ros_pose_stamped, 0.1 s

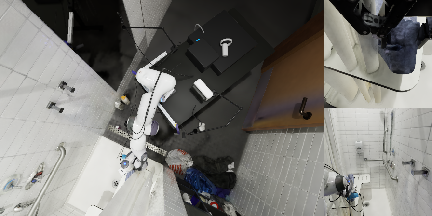R 631 348 155, 21 20 -96, 69 -72 0, 46. Camera 199 300 1770, -11 -13 -98, -77 64 0
pose: {position: {x: 0.6311, y: 0.3485, z: 0.1553}, orientation: {x: -0.917, y: -0.371, z: -0.135, w: 0.055}}
gripper: {position: 0.0463}

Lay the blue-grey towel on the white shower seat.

pose: {position: {x: 0.6327, y: 0.3469, z: 0.1563}, orientation: {x: -0.918, y: -0.369, z: -0.136, w: 0.055}}
gripper: {position: 0.0062}
